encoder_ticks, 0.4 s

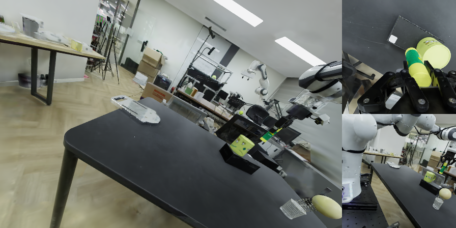R joints 21 59 -55 -54 49 97 -60, 780 -50 282, 4 5 -100, -64 77 1, 31. Camera 120 479 306, 93 2 -36, 20 -85 48
2292,2721,1422,1436,2609,3151,1362,31

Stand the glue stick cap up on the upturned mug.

2412,2691,1385,1323,2595,3184,1387,0
